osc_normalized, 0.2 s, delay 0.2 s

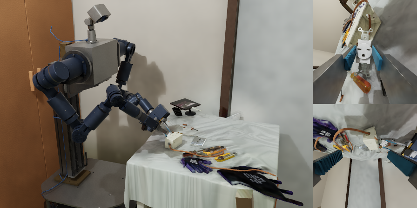R 457 -152 146, 49 59 -64, -77 63 0, 92. L 450 12 46, 76 -43 -49, -63 -30 -72, 31. Camera 994 -1677 871, -32 88 -34, 94 34 0

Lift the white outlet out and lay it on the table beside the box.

[-0.006, -0.002, 0.014, 0.000, 0.000, 0.000, -1.00, 0.004, -0.004, -0.001, 0.000, 0.000, 0.000, 0.55]
